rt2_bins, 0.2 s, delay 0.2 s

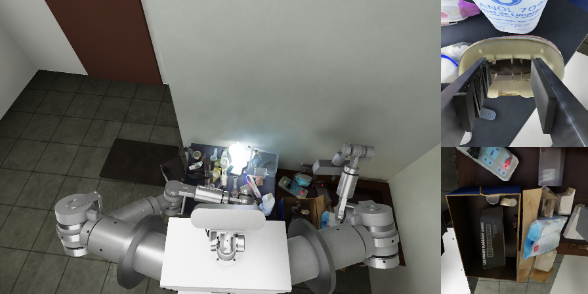R 414 -530 221, -2 -1 -100, -1 -100 1, 96. L 273 -163 117, 10 -24 -97, -93 -36 0, 30. Camera -172 11 1486, 52 2 -86, 3 -100 0

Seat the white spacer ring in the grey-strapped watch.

0 128 128 128 128 128 128 0 128 129 133 128 128 126 135
